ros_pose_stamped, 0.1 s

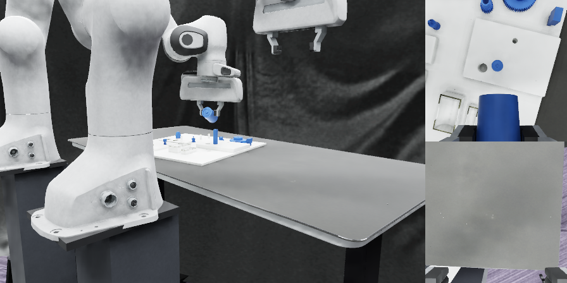R 335 -386 300, 0 0 -100, 0 -100 0, 78. L 449 -11 132, -6 0 -100, 41 -91 -2, 33. Camera -312 -802 235, 69 70 -18, 72 -70 0
right_pose: {position: {x: 0.3353, y: -0.3856, z: 0.2997}, orientation: {x: 1.000, y: 0.002, z: 0.002, w: 0.002}}
right_gripper: {position: 0.0778}
left_pose: {position: {x: 0.4490, y: -0.0112, z: 0.1321}, orientation: {x: -0.978, y: -0.208, z: 0.029, w: 0.004}}
left_gripper: {position: 0.0327}

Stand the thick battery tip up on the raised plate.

right_pose: {position: {x: 0.3352, y: -0.3856, z: 0.2999}, orientation: {x: 1.000, y: 0.002, z: 0.002, w: 0.002}}
left_pose: {position: {x: 0.4757, y: -0.0256, z: 0.1203}, orientation: {x: -0.958, y: -0.242, z: 0.143, w: -0.055}}
left_gripper: {position: 0.0000}
